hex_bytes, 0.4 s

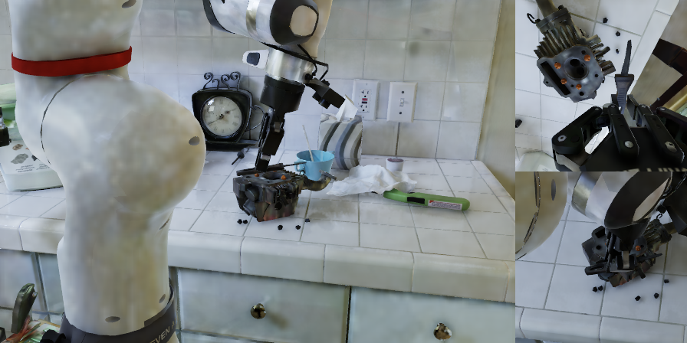R 8 289 856, -27 96 -2, 7 0 -100, 21. Camera 429, 0 34 94, 100 0 0

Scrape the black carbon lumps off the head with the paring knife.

7905E983D82B7D3872FFF
